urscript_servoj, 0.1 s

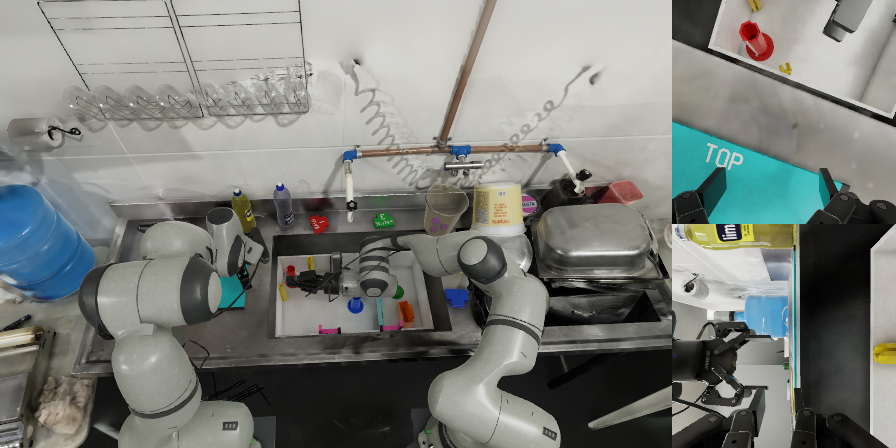R joints -26 77 49 -109 82 137 -85, 489 139 23, 11 99 -2, 0 -2 -100, 30. L joints 1 17 -3 -137 2 153 64, 497 290 49, -2 -1 -100, -93 -37 2, 84. Camera -122 16 1250, 56 -3 -83, -5 -100 0
servoj([-0.4510, 1.3391, 0.8470, -1.9108, 1.4306, 2.3856, -1.4908]) # right
rq_move(170) # right
servoj([0.0198, 0.3011, -0.0485, -2.3900, 0.0410, 2.6785, 1.1181]) # left
rq_move(13) # left

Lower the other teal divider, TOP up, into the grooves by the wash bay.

servoj([-0.4329, 1.3658, 0.8496, -1.8781, 1.4494, 2.3822, -1.4983]) # right
rq_move(169) # right
servoj([0.0556, 0.3217, -0.0511, -2.3664, 0.0383, 2.6833, 1.2072]) # left
rq_move(11) # left
